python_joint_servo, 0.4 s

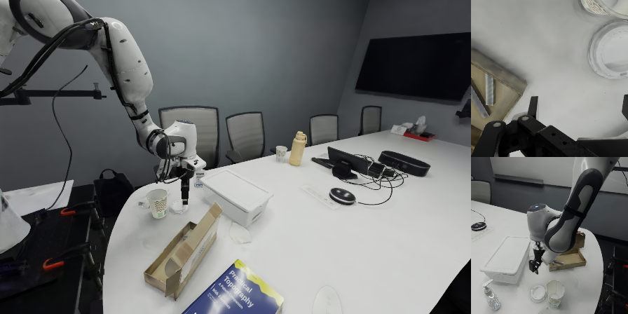R joints -2 38 7 -123 -16 157 35, 533 63 113, -5 -2 -100, 31 95 -4, 86. Camera 350 -624 648, 48 77 -42, 86 -50 6
arm.servo_j([-0.029, 0.660, 0.116, -2.140, -0.281, 2.742, 0.620])
arm.gripper.move(0.086)

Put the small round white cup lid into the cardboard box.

arm.servo_j([-0.015, 0.805, 0.219, -1.970, -0.236, 2.617, 0.594])
arm.gripper.move(0.088)
